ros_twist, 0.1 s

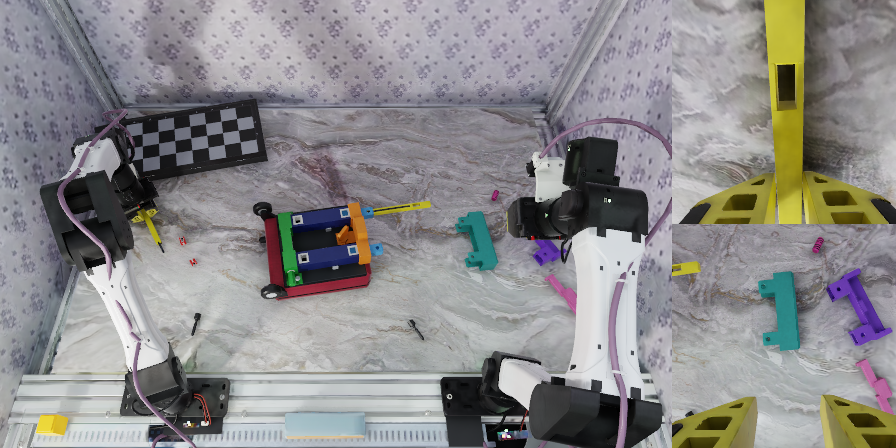R 242 -334 257, 46 1 -89, 2 -100 0, 32. L 406 444 14, 1 0 -100, 52 -85 0, 11. Camera -170 -2 953, 50 0 -86, 0 -100 0

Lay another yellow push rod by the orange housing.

right_twist: {linear: {x: 0.022, y: 0.034, z: 0.002}, angular: {x: 0.16, y: 0.00, z: 0.07}}
right_gripper: {position: 0.032}
left_twist: {linear: {x: -0.001, y: -0.014, z: 0.040}, angular: {x: 0.00, y: 0.01, z: -0.03}}
left_gripper: {position: 0.000}
